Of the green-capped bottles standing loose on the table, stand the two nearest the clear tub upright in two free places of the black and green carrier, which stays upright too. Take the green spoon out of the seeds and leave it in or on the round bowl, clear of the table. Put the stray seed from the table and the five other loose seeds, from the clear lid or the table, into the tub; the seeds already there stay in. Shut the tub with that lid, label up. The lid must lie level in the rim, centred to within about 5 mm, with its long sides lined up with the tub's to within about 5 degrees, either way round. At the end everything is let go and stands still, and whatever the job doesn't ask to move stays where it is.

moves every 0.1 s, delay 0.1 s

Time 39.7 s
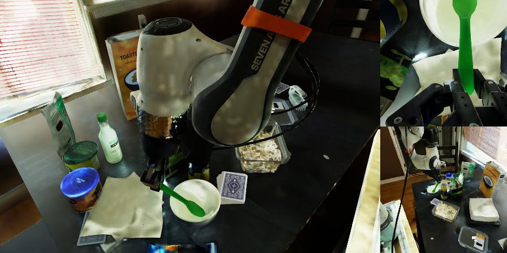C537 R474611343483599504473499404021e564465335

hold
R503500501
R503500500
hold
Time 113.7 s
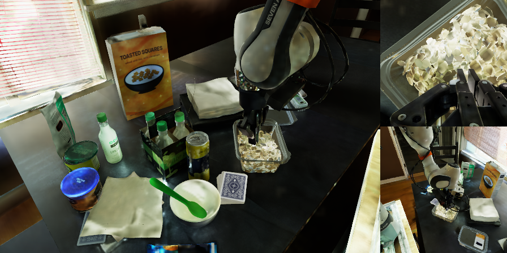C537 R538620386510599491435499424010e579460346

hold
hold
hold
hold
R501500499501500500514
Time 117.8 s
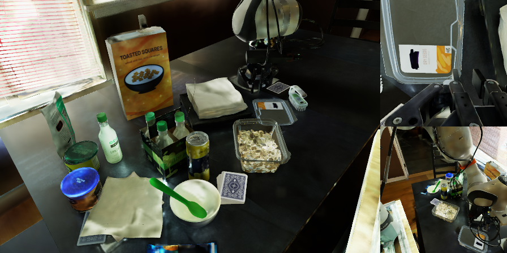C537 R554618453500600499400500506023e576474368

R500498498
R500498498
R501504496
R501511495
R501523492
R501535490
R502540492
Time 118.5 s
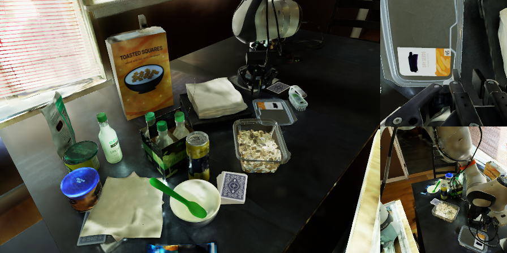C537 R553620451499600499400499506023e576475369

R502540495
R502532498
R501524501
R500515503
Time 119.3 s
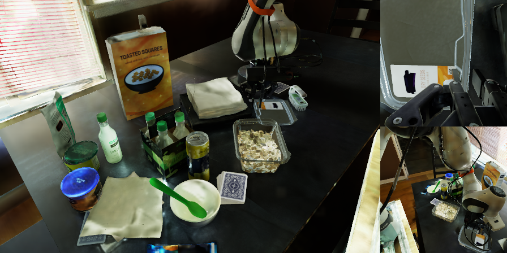C537 R554630449500600499400500506023e574480373

R499507503
R499506503500501500478
R499505503500501500478
R500503502500501500481
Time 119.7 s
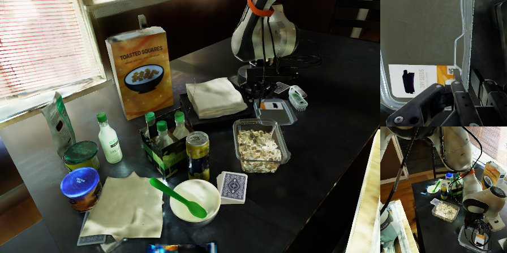C537 R554631450500600499400500507014e574481373

R500501501500500500490
R500500500500500500495
R500500499500500500495
R500500499500500500495
hold
R500492499
R500484499
R500461499
R500439498
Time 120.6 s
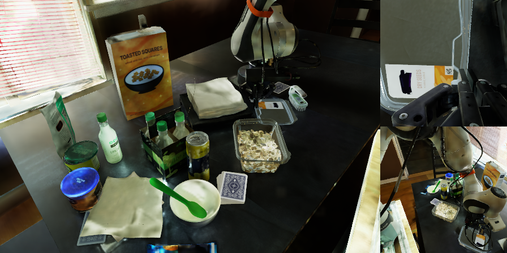C537 R553631451500600500400500507006e574480373

R499419487
R497408473
R491421445497501499495
R486439422496501500495
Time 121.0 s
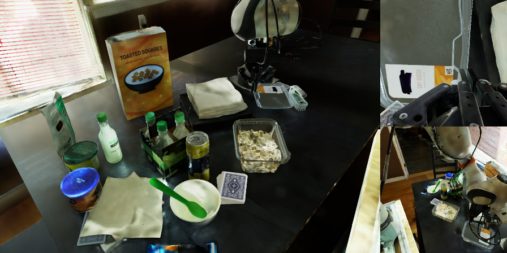C537 R551613453498600502400498506006e577472366

R483464404495501500495
R483482397494501500495
R483492397495501499495
R483495402497501500495
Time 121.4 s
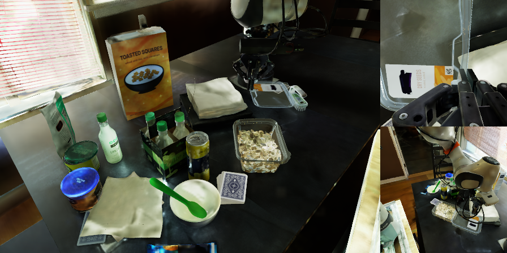C537 R542603430497600497400497505006e583460352

R482495406498501501495
R481494409
R485493419499502501495
R488492430
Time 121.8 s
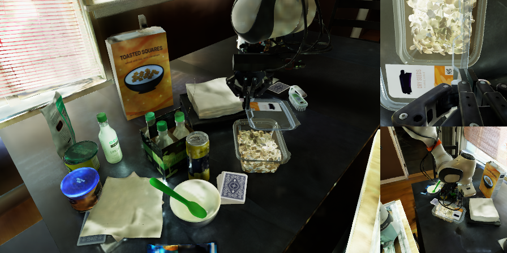C537 R534604405497600494400497505006e586456343

R494492448499502501495
R499492463
R504492478
R506492487
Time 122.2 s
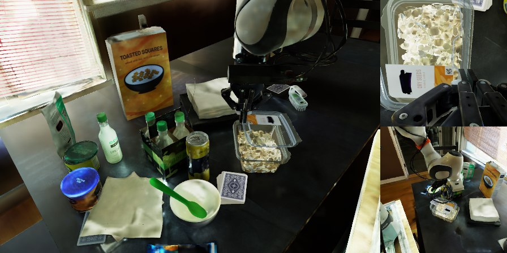C537 R530604390496600493400496506006e589454339

R506493490
R505493491
R505494492
R505494492
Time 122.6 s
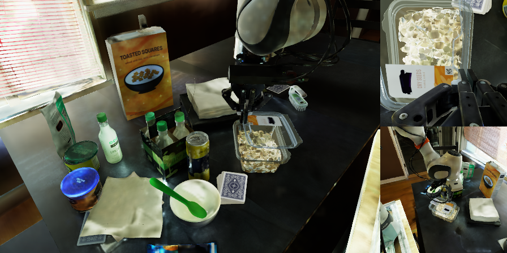C537 R530604389496600493400496506006e590453338

R505494493
R504495495
R503497498
R502499500
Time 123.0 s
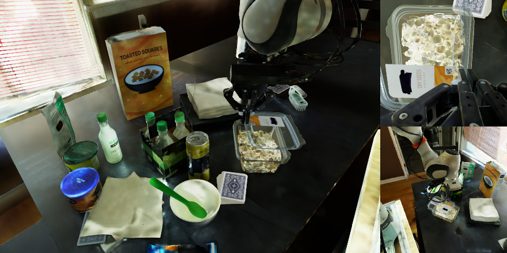C537 R531602387495600493400496507006e592452337

R501501502
R500502502
R499502502
R499502502
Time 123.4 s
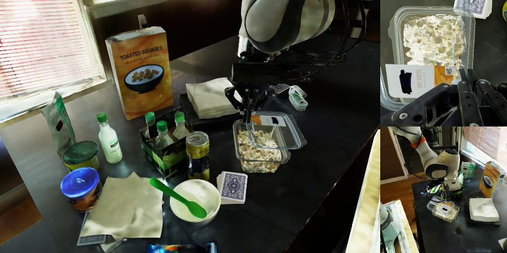C537 R532602387495600493400496507006e592452337

R499502502
R499502502
R499502502
R499502502
R499502502
R495505506
R491509510
R486515515
R482521519
R484523515
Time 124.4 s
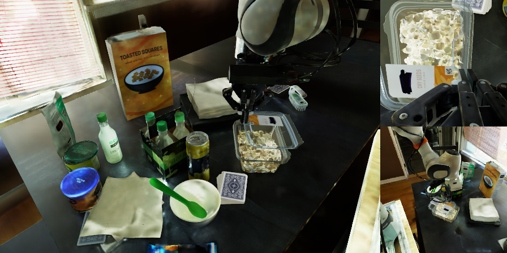C537 R530604390496600494400496508006e589453338

R487524511
R491521504
R495518500
R496514499
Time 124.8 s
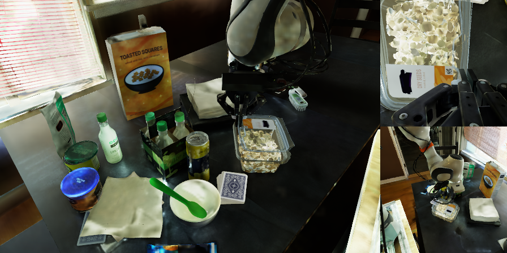C537 R527610393497600495400498507006e581457341

R497512499
R497510500
R497509500
R496506500
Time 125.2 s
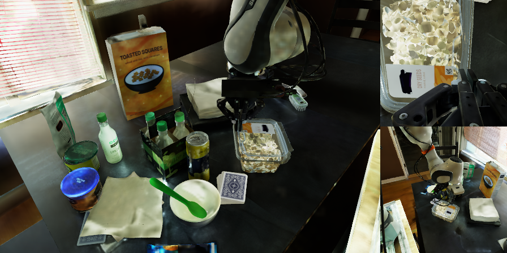C537 R528613393497600495400498507006e579458342

R496505499
R496503499
R497502499
R498501500
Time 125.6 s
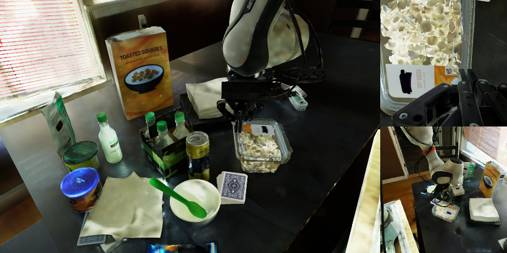C537 R528614393497600495400498507006e578459343

R499501501
R499501503
R499501504
R499502504
R499502503498499501495
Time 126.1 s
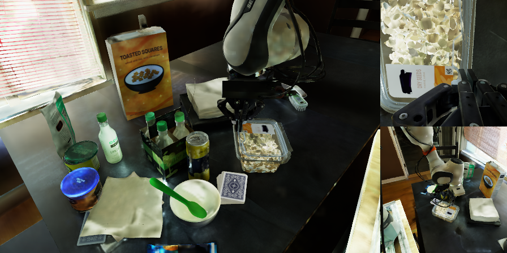C537 R528614394497600495400498507006e578459343

R499502502499499501495
R499503501500499500495
R499503501501499500495
R499504501503499499495
R499504500504499499495
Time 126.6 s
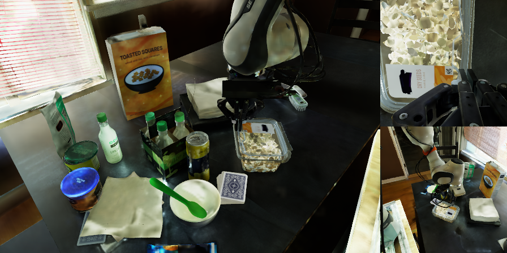C537 R528614395497600496400498507006e578459343

R499504499504500499495
R500503498
R502502498
R502502498
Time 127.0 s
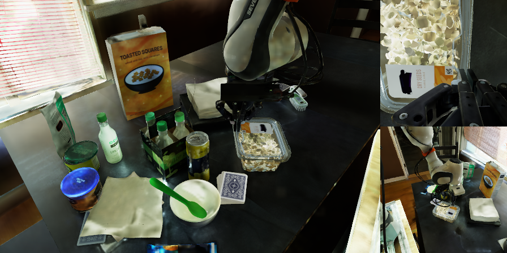C537 R527615395498600499400498506006e576460343

R502502498
R502502498
R502501498
R502501498
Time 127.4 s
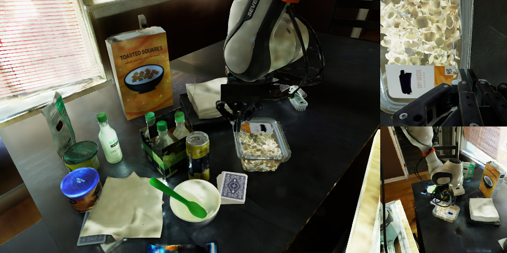C537 R527615395498600500400498507006e576460343

R501501498
R501501498
R501500499499500499514
R500500499499500499513
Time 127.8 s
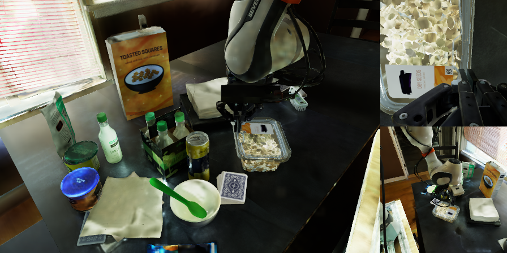C537 R527616395498600500400498507006e576460343

R500500499499500500512
hold
R499490500
R499482500
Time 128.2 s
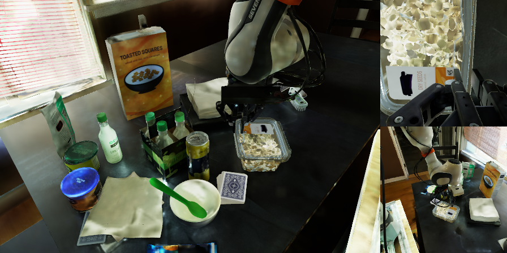C537 R528616395499600500400499507019e576460342

R503461498499500500513
R508442494499500500513
R524432483496500500540
R539429472493500501533
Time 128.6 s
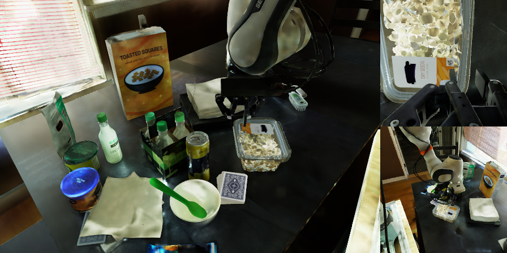C537 R529609396500600501400500506031e582457340

R548439467491501502540
R549449466491501502540
R539463471493500502539
R528473478495500502530
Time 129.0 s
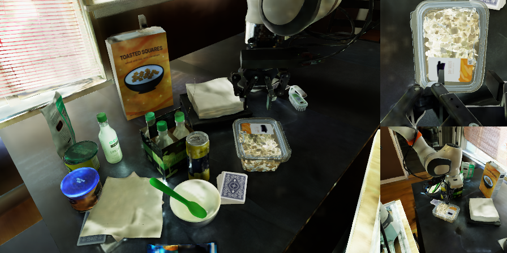C537 R542593389501600493400502507066e604450334

R517482486497500502522
R510488492498500501513
R506492496
R504493499
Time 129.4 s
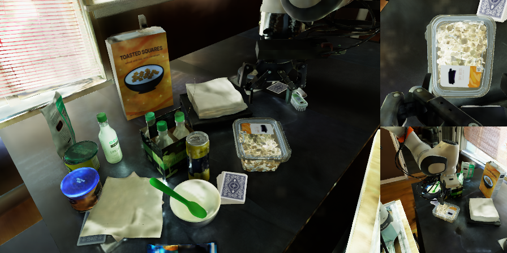C537 R545590386500600491400501506088e613449331

R504493500
R504493500
R503493500
R501494501
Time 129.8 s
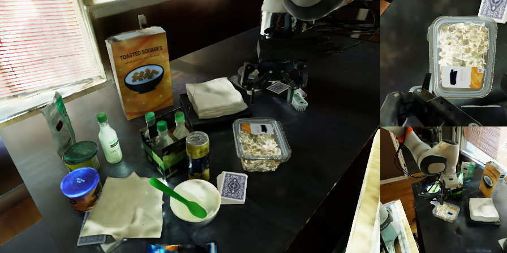C537 R546589385500600490400501506087e614448331

R500496500
hold
hold
R500502499
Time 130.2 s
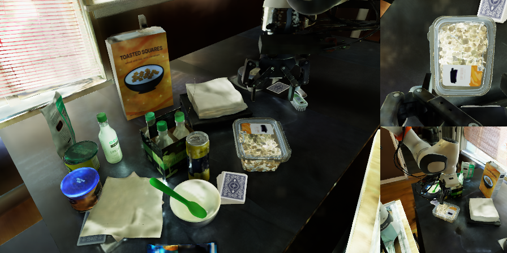C537 R546588386500600490400500507087e616448330

R500502499
R500502500
hold
hold
hold
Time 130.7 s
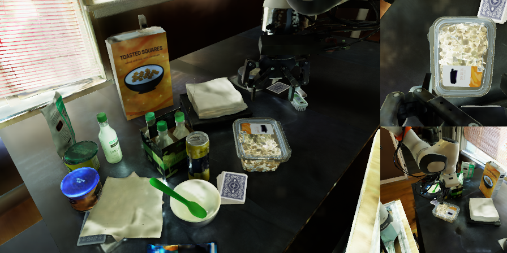C537 R546588385500600490400500506087e616448330

hold
hold
hold
hold
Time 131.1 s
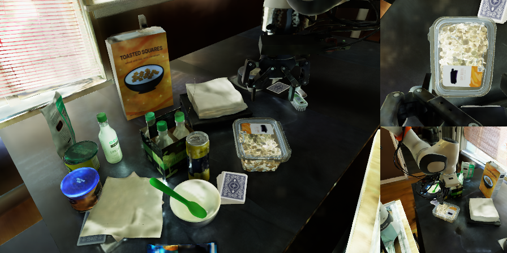C537 R546588385500600490400500507087e616448330

hold
hold
hold
hold
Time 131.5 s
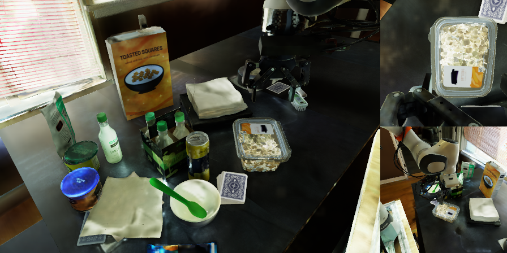C537 R546588385500600490400501507087e616448330

R498500501
R498500501
R498500501
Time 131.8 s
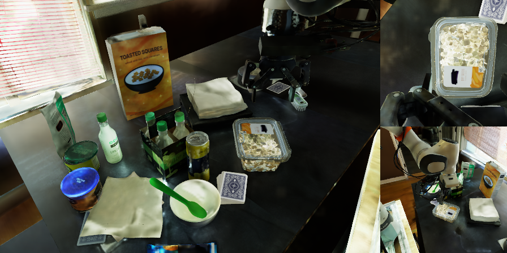C537 R546588385500600490400501506087e616448330

R499500501
done
